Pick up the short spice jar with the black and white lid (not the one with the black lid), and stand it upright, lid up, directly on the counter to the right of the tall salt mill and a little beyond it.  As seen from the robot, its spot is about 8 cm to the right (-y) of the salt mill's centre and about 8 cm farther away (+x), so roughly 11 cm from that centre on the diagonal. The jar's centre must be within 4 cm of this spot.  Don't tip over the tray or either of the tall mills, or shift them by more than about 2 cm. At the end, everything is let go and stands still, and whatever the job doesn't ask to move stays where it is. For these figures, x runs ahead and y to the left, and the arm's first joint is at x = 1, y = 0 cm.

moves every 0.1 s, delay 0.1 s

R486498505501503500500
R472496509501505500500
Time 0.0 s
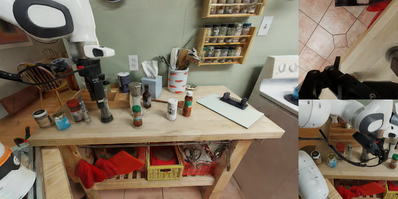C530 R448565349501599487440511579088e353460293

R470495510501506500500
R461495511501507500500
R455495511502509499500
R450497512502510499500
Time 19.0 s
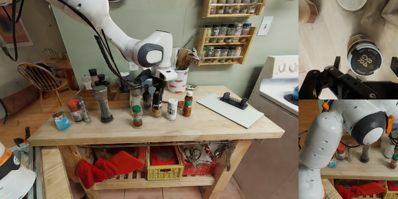C530 R510590388496600502529500596088e420474327

R493432498
R490431499
R488451500501500503500
R488471501502500503500
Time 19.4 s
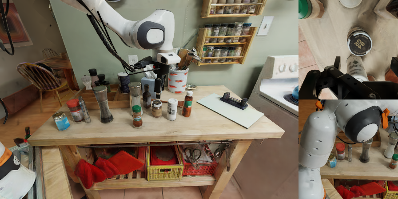C530 R511572387498600500529500596088e416471326

R488487501502500504500
R488496501502499504500
R488497501501499504500
R489497501501499504500
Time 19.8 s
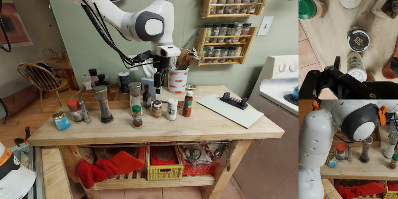C530 R511569387498600500529500596088e414469325

R490497501501499503500
R494496500
R496496499
R498496498
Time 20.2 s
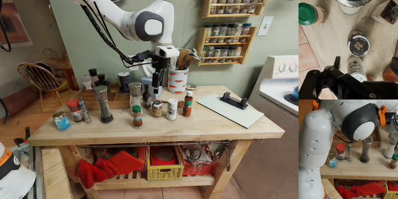C530 R508569388495600501529501596088e414469325

R499498498
hold
hold
R500502499
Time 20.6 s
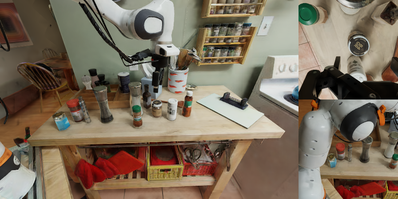C530 R508568388495600501529500596088e414469325

hold
hold
hold
hold
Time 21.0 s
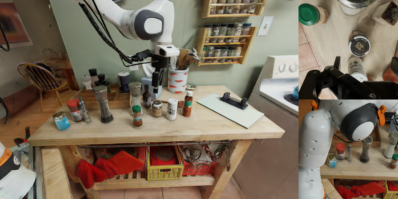C530 R508569387495600501529501596088e414469325

hold
hold
hold
hold
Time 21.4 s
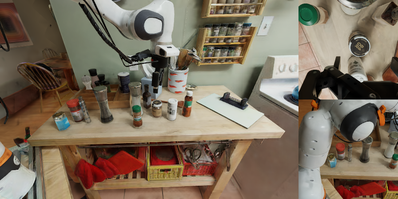C530 R508569387495600501529501596088e414469325

hold
hold
hold
hold
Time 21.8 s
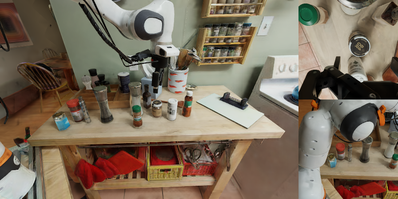C530 R508569387495600501529501596088e414469325

hold
hold
hold
hold
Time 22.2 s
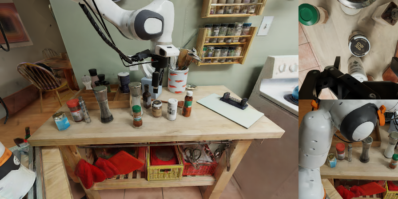C530 R508569387495600501529500596088e414469325

done
